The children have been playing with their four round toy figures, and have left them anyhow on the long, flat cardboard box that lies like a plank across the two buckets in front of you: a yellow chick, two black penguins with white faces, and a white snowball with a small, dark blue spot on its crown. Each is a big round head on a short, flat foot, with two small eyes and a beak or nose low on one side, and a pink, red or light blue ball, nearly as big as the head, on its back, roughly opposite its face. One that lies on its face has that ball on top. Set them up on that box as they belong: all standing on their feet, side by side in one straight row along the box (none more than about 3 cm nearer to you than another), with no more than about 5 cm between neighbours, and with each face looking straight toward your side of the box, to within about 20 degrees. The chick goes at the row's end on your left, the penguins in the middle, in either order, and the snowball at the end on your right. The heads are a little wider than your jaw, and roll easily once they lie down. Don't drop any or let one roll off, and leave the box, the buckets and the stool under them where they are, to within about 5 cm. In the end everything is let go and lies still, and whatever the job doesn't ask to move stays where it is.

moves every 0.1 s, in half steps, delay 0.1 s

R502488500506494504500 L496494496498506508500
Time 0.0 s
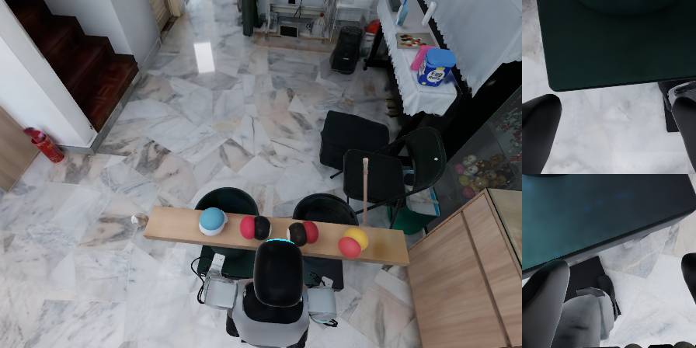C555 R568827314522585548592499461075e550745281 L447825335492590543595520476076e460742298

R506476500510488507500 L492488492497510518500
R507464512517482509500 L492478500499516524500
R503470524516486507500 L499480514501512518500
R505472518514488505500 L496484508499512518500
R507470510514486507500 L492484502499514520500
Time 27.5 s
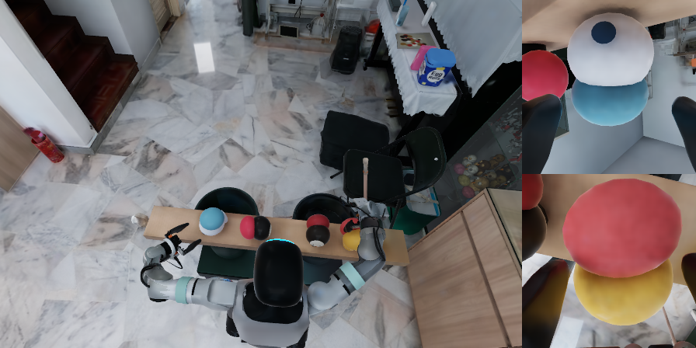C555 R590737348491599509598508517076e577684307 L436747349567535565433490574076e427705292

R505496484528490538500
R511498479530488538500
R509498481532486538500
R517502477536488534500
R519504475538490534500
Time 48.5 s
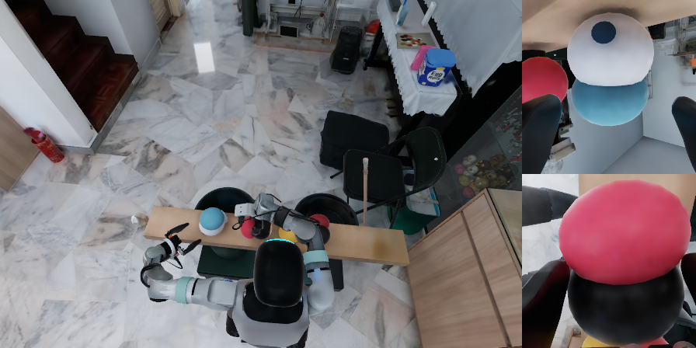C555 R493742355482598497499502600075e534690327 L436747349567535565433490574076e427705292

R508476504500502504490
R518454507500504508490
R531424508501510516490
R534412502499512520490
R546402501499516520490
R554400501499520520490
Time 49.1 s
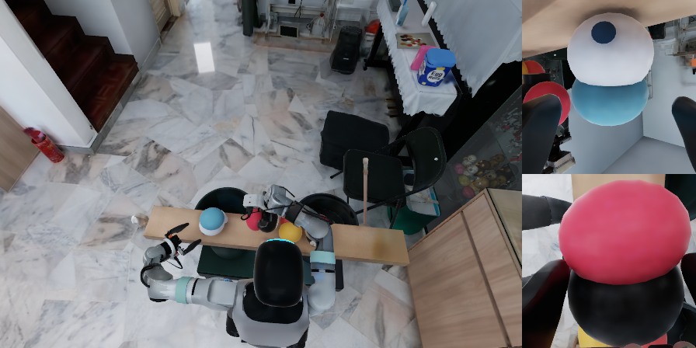C555 R501728358474596502507500600075e542684326 L436747349567535565433490574076e427705292

R568410502501528518490
R576422502503532514490
R576446496502532508490
R574462496502534502490
R558478495500526500490
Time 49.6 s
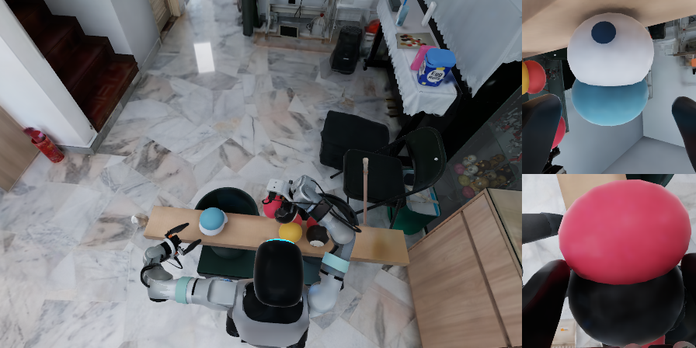C555 R518710360466593513531498595075e556675320 L436747349567535565433490574076e427705292

R558486497500528496490
R570494496500532494490
R558498497500528494490
R560504497500528492490
R568506498501532490490
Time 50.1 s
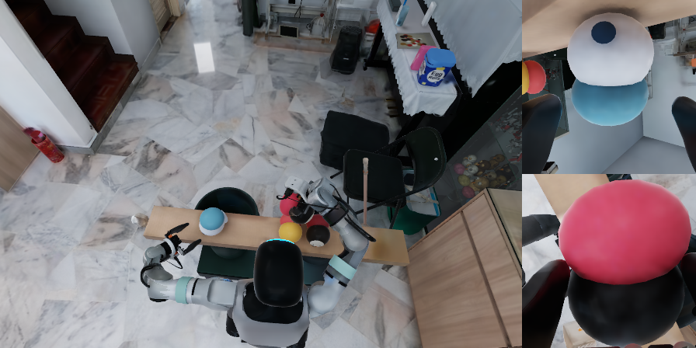C555 R531707358472594520551497586075e563673315 L436747349567535565433490574076e427705292

R558504499502526492490
R558508499501528490490
R566512498501532488490
R558510501501528490490e515494481
R560516497499528490490e515496483
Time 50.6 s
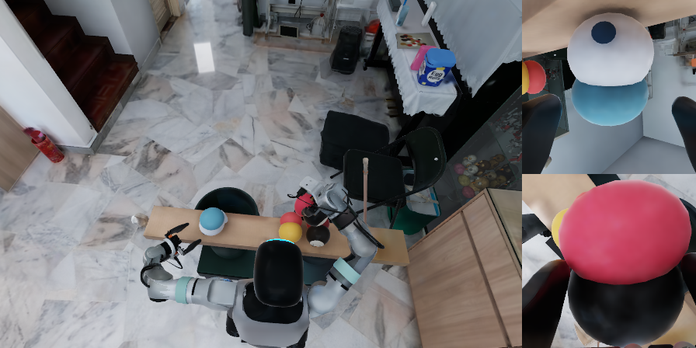C555 R545708358483595527568492572075e567673311 L436747349567535565433490574076e427705292

R564522492498532494490
R556522497498526494490
R554526493498526494490
R562526495498530492490
R554524495498528494490
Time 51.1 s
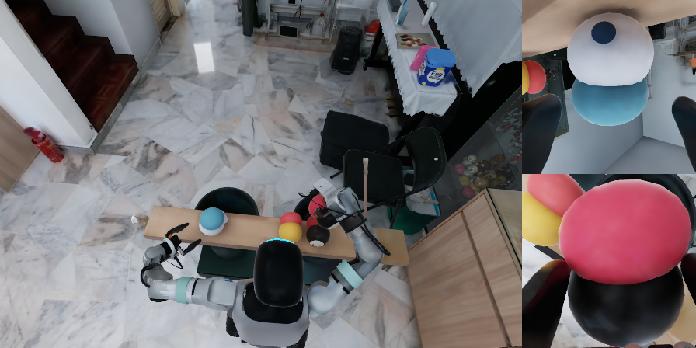C555 R558711357494596528582489557075e571674308 L436747349567535565433490574076e427705292

R550524495500526496490
R558532493500532498490e517514489
R550530493498528500490
R546538491498528502490
R554550491496532502490
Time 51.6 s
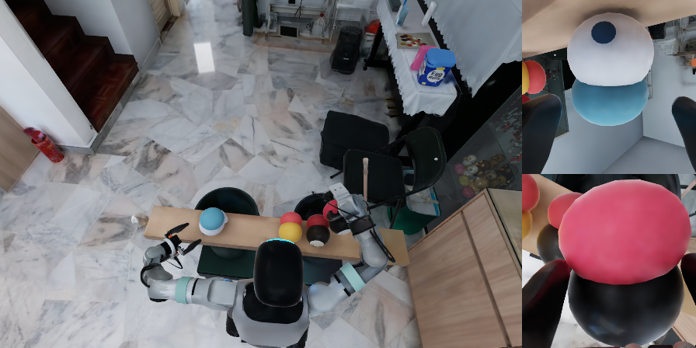C555 R570717355503596528592486537075e575678305 L436747349567535565433490574076e427705292

R544542492498526504490
R536540496500526506490
R538550496500532508490
R528542496501526510490
R518542503503528512490e508510494
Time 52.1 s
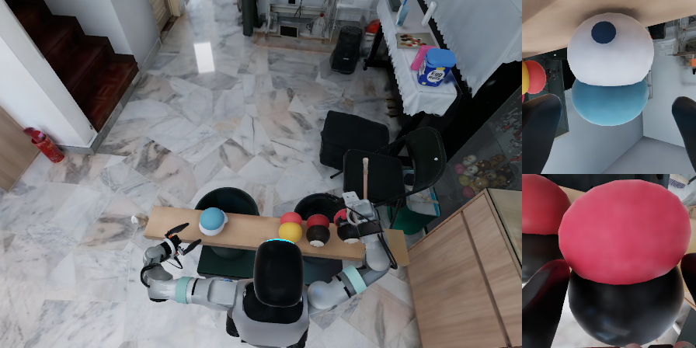C555 R581728352508597523598488517075e578683304 L436747349567535565433490574076e427705292

R522556501501532512490e508514496
R514552495497526512490
R510550497499526512490
R506548502501528510490
R504542500499522510490
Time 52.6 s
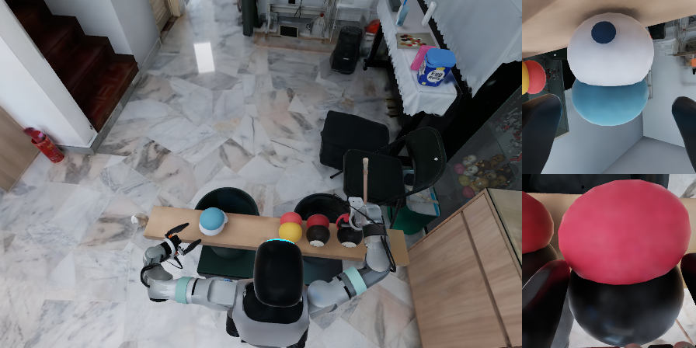C555 R584737352506597522600495498075e580687304 L436747349567535565433490574076e427705292

R498528504502512508490
R496524508502506504490
R496522504502506504490
R496510504
R494502504502502504514
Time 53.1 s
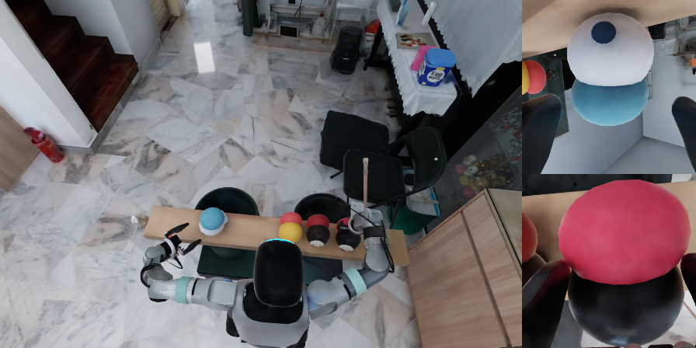C555 R585745351505598520599498487074e581691304 L436747349567535565433490574076e427705292

R496500502
R498502500
R498504500
R498504498
R498490498
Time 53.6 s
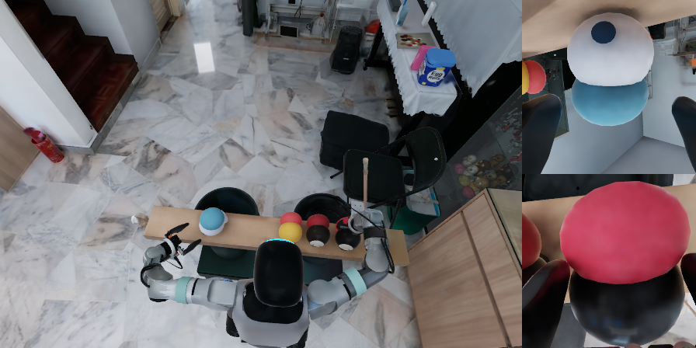C555 R585745352504598521599499486075e581691304 L436747349567535565433490574076e427705292

R500478498
R500460498
R502452498
R502468498
R504488496
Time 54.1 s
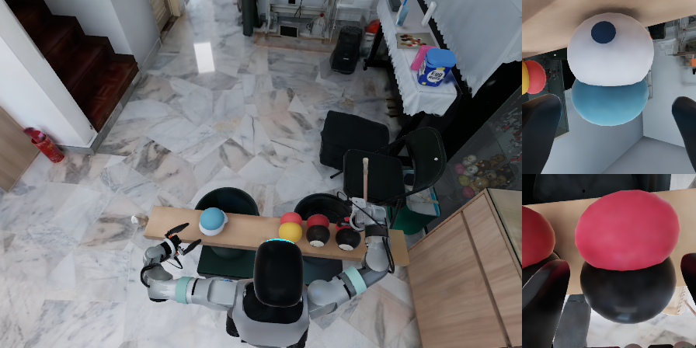C555 R584739352503598522599500487075e580689304 L436747349567535565433490574076e427705292

R504500496
R504498500
R504498500
R504498500
hold
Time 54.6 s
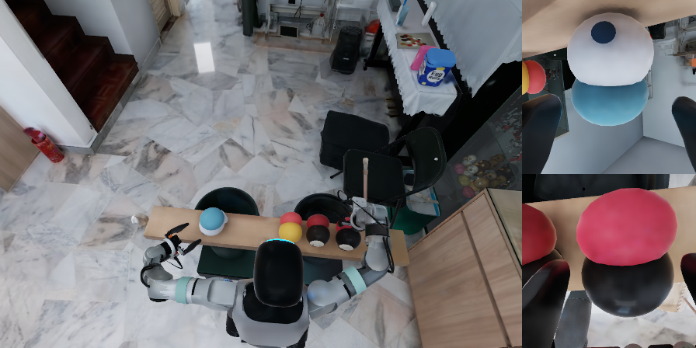C555 R584737352503598521599500487075e580688305 L436747349567535565433490574076e427705292

hold
hold
hold
L508504508
L519506515
L527510519498502498500
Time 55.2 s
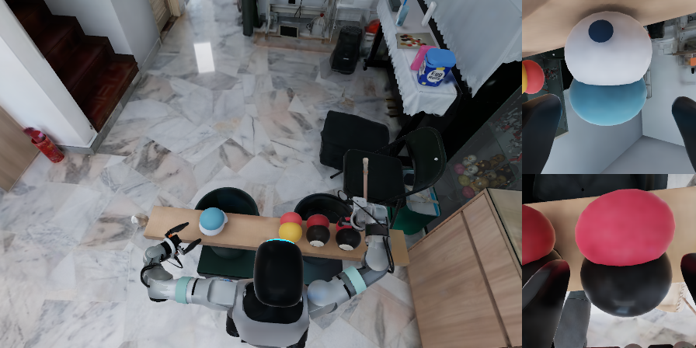C555 R585737352503598521599500486075e580688305 L436746350567534566433489573076e427705292

L531512516496504496500
L529512516
L527512517
L527512517
L525510517
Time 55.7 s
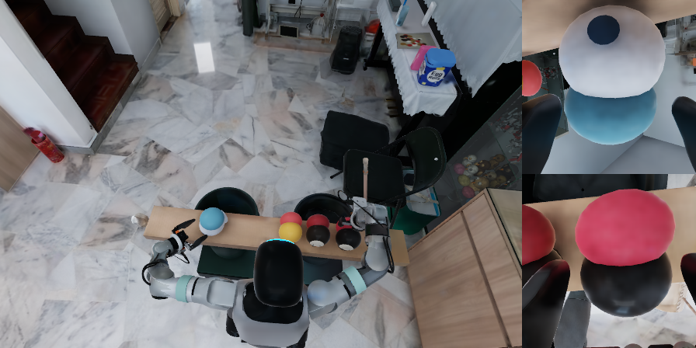C555 R585737352503598521599500486075e580688305 L442748355568534565433490574076e428706294

L523508515
L521508513
L519506511
L519506511
L514504507
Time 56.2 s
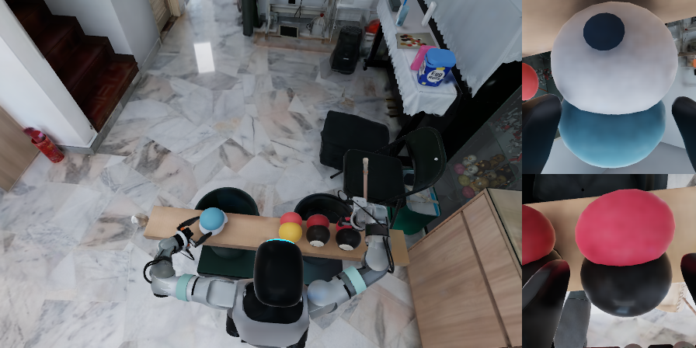C555 R585737352503598521599500486075e580688305 L445749358568534565433491574076e428707296

L514504507e503494514
L514502507e503492516
L508502506
L504506500
L506506502
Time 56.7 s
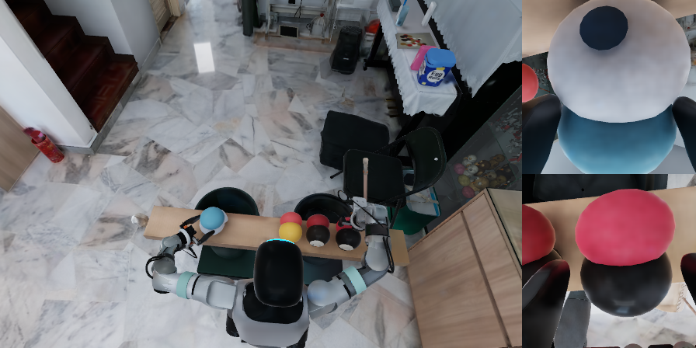C555 R585737352503598521599500486075e580688305 L448749359568534565434490575076e428706298

L508504504
L508506504
L508506504
L506504502
L506506500496502500488
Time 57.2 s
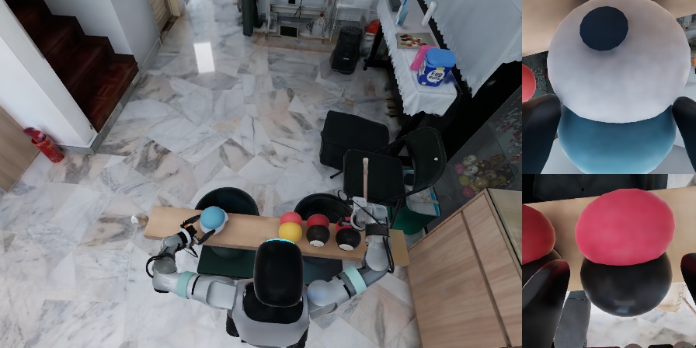C555 R585737352503598521599500486075e580688305 L448750360568534565433490574076e429707298

L506504500498502500488
L504506498496502500489
L504508496496502500492
L504508496496502500493
L502506498498500500493
